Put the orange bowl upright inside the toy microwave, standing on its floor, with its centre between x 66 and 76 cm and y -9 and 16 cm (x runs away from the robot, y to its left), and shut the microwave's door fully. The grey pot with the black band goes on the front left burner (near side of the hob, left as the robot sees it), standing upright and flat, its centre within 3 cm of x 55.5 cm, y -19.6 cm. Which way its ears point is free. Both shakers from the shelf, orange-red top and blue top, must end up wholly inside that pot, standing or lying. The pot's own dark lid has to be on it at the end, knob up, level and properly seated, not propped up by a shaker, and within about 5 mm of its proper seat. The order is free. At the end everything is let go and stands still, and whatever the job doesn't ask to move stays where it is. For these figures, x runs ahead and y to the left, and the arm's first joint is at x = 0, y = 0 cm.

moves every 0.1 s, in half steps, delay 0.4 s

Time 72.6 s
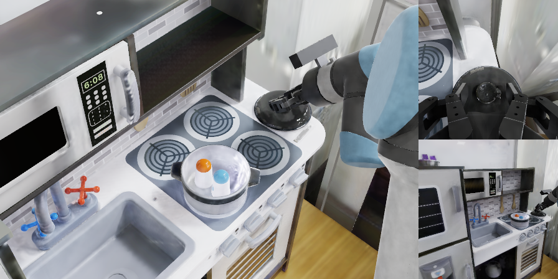C547 R539687446459575552578500562055

R500502500500500500460
R500502500500500500462
R500502500500500500471
R501502498500500500471
R501502498500500500471
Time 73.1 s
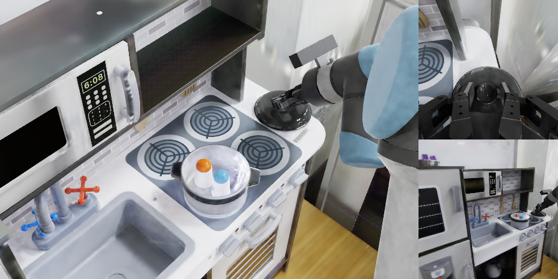C547 R539687446459574552579500562029

hold
R501492498
R501482498
R500474500
R500470500
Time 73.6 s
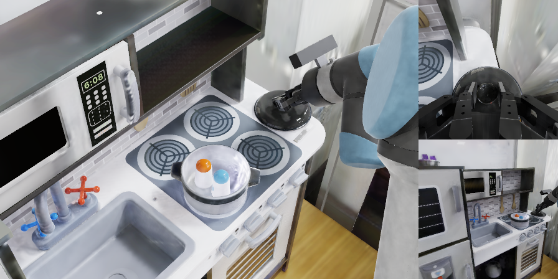C547 R539687446459574553579500562029

R501466503
R501464503
R501464503
R499464502
R499462502
R501462503
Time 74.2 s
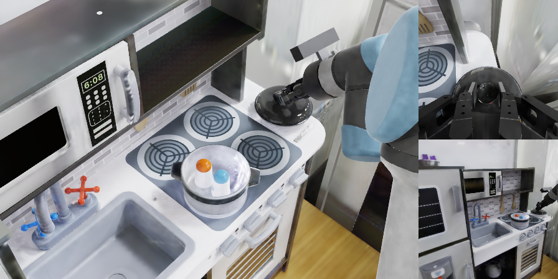C547 R539682446459575552579501562029

R501472503
R501482504
R499490504
R499490502
R499492502
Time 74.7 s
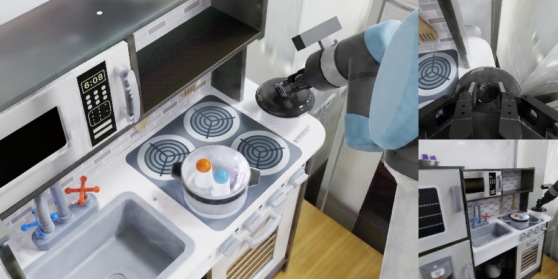C547 R540676446459575552579501562029

R499492502
R499494502
R500496500
hold
hold
hold
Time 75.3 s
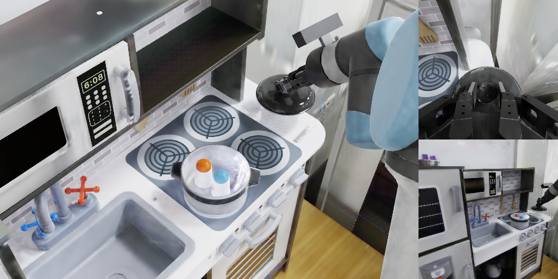C547 R540675446459575552579500562029

hold
R479494481
R425480427
R365466353
R332460290
R342462266
R378472284
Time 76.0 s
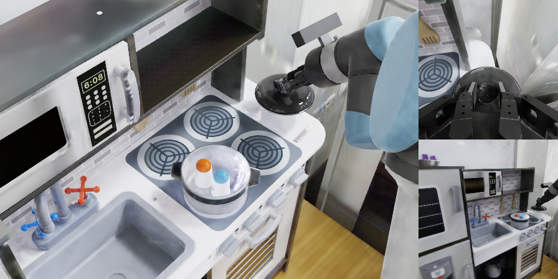C547 R535673442459574552579500562029

R427482348
R471494428
R494500481
hold
hold
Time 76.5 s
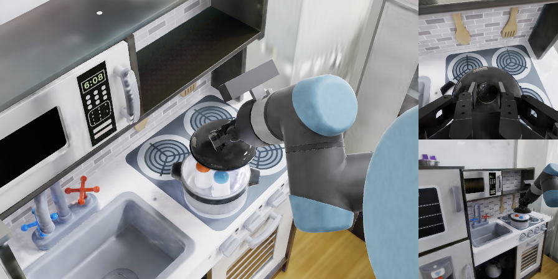C547 R504666396459574553579500562029

R500504500
R500504500
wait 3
R501510498
R503518499
R503524499
R502524501
R500520500
R502518501
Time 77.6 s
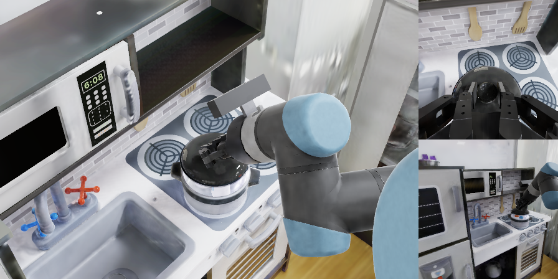C547 R504667394459574553579500562029

R503512499
R503510499
R500506500500500500516
R500506500500500500516
R500504500500500500516
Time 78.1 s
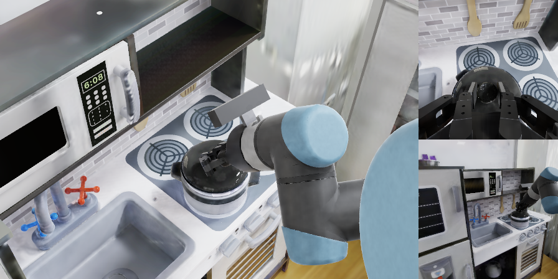C547 R504671394459574553579500562029

R500500500500500500510
hold
hold
R502488501
R503478499
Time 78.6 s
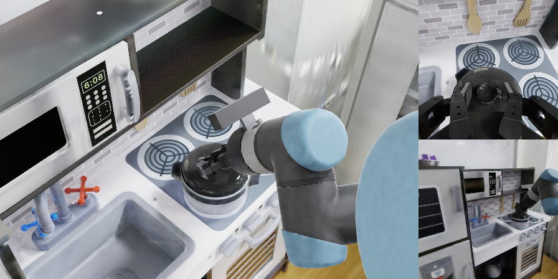C547 R504672394459574553579500562045

R505470497
R508468496
R510468495
R511468493
R512470489
R514472488
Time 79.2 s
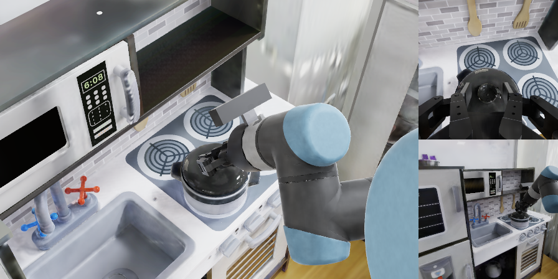C547 R505668393459575552579501561045

R514474488500498500540
R514474488500498500540
R514474488500500500539
R515474486500500500525
R509484490500500500512
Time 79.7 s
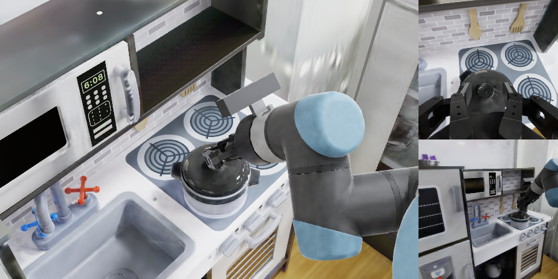C547 R507662391459574552579500562046

R504492495
hold
hold
hold
hold
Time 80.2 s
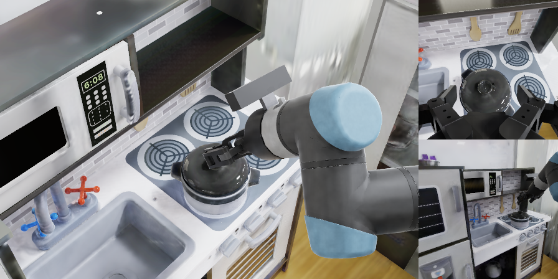C547 R509657389458574552579501562085

hold
hold
hold
hold
hold
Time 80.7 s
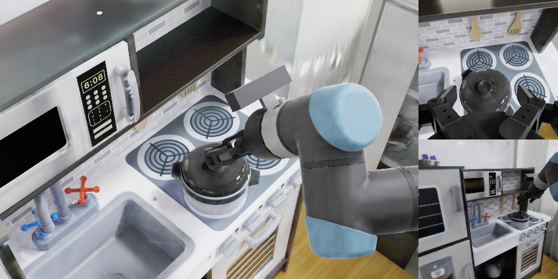C547 R509657389458574552579501562085

hold
hold
hold
hold
hold
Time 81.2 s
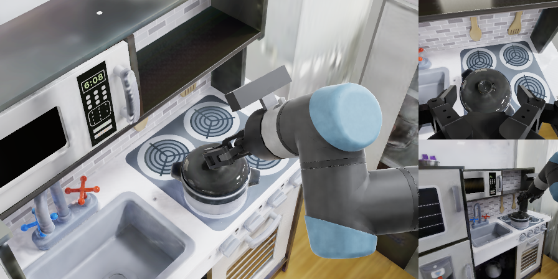C547 R509657389458574552579501562085

done
